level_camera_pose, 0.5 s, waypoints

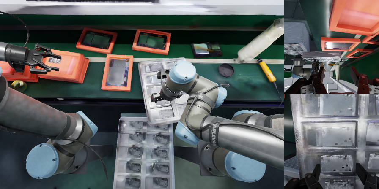R 111 691 217, -6 100 2, 99 6 16, 81. L -402 555 361, 84 53 7, -7 -2 100, 63. Camera 751, 0 94 34, 100 0 0
R528673304494600502599506516081 L400639340584553507493498600063

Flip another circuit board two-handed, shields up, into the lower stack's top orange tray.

R528673304494600502599506516080 L400638339587549506493499600062
